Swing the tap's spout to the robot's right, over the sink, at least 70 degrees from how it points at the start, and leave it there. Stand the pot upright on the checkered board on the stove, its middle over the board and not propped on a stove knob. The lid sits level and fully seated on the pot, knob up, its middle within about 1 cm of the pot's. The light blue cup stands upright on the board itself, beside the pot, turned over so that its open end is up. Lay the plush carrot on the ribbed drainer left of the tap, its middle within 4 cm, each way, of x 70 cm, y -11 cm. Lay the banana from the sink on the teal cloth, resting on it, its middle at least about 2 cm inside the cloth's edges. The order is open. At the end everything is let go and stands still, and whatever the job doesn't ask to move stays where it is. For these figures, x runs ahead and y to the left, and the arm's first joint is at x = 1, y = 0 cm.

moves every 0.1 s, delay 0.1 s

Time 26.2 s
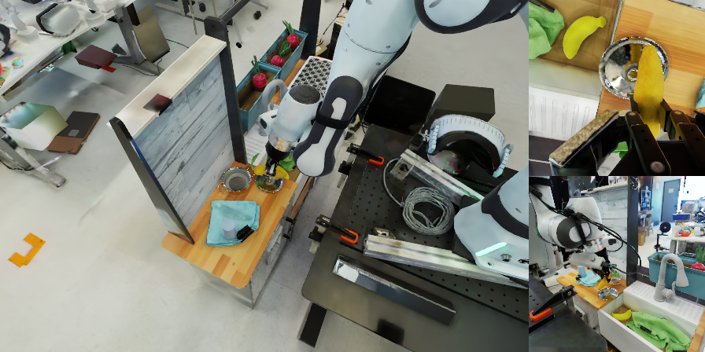C556 R504697393477597506479501402021e570543365

R505505575497507499490
R484517562497505499490
R468528549497503500490
R465531530497501500490
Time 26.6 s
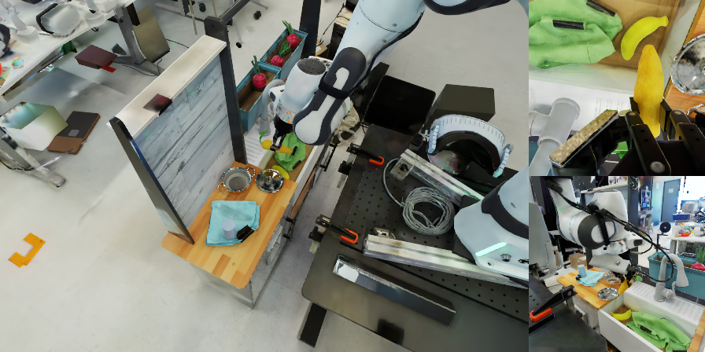C556 R508697417478597508472501404021e578546376

R466529518
R476521509
R485512504
R491504501
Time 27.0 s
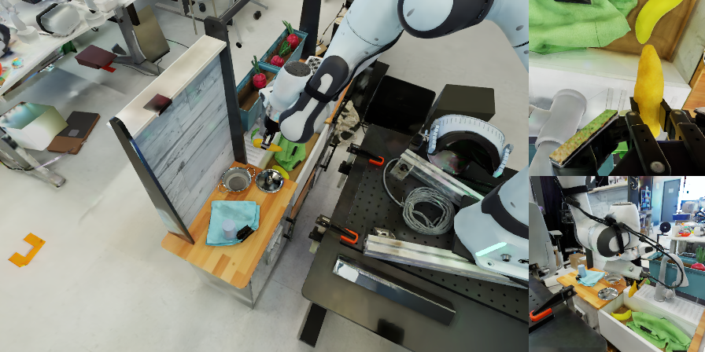C556 R501704423477597507471500404021e576557379

R495500499
R496498497
R497498496
R498498496
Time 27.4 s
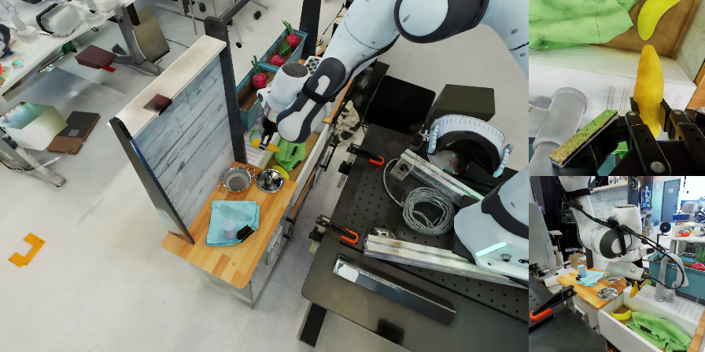C556 R499705424477597507471500404021e576559379

R499498498
hold
hold
hold
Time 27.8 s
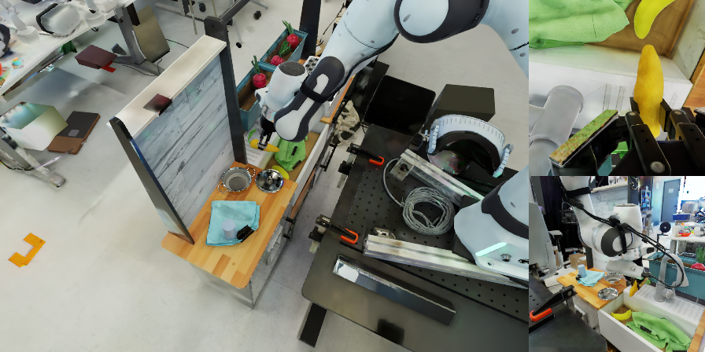C556 R499705423478597506472499404021e576559379

hold
hold
hold
hold
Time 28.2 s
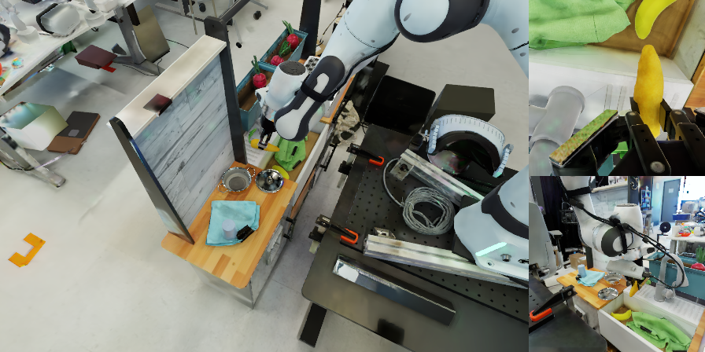C556 R499705424478597505472499404021e576559379

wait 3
R500505499
R498511500
R495515502
R491518504
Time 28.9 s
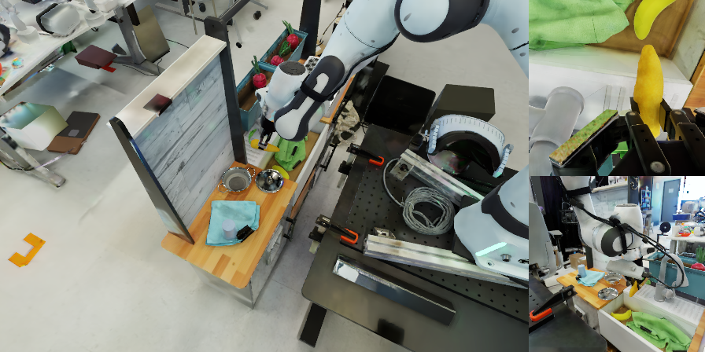C556 R499705423478597505471499404021e576559380

R487518507
R484517509
R484514509
R484512508
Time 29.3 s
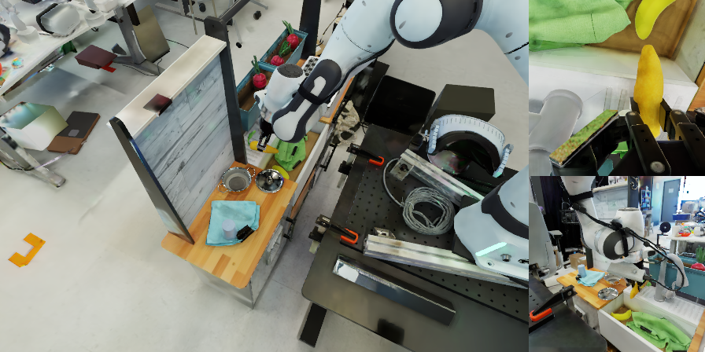C556 R498708424478597504471498404021e575562380

R486510506
R488509505
R491508504
R493507503
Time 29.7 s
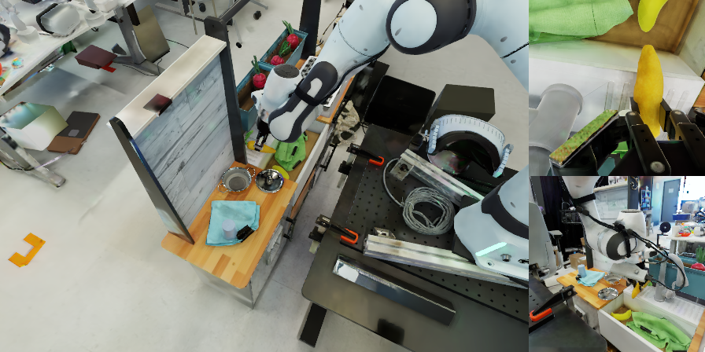C556 R495710425478597504471498404021e575565380

R494507502501500500527
R494506502501500500527
R495506502501500500527
R497505502501500500518
